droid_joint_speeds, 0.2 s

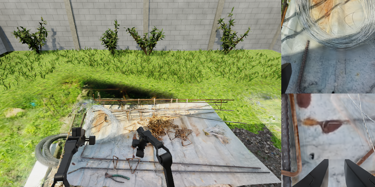R joints 24 118 96 -56 -14 -55, 386 -96 76, 9 30 -95, 98 -17 4, 15. L joints 0 71 75 -43 1 1, 361 311 276, 77 -1 -64, -1 -100 0, 86. Camera -446 -78 1193, 84 -3 -54, -4 -100 0

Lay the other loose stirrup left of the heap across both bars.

[-0.05, 0.05, -0.06, 0.34, 0.12, 0.86, 0.82, 0.00, 0.00, 0.00, 0.00, 0.00, 0.00, 0.00]
